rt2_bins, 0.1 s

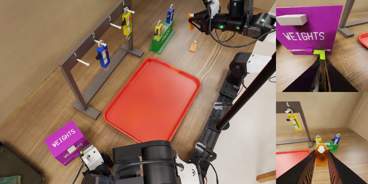R 263 -277 247, 93 -12 -34, -12 -99 1, 29. L 364 351 23, 87 -28 -42, -31 -95 -1, 11. Camera 110 415 794, 26 -44 -86, -86 -51 0

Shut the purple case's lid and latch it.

0 128 128 128 128 128 128 204 128 126 128 128 128 131 255
